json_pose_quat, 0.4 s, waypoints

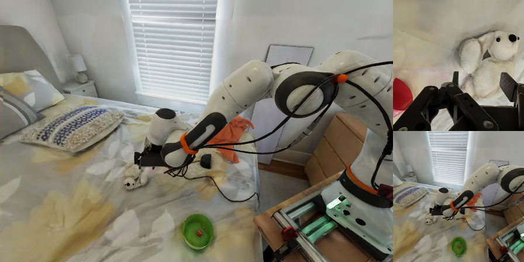R 515 635 91, 26 29 -92, 11 94 32, 61. Camera -63 657 667, 75 -36 -56, -42 -91 3
{"arm": {"position": [0.515, 0.635, 0.091], "rotation": [0.120, 0.076, 0.978, 0.155], "gripper": 0.061}}

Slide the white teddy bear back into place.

{"arm": {"position": [0.509, 0.632, 0.083], "rotation": [0.118, 0.075, 0.980, 0.142]}}
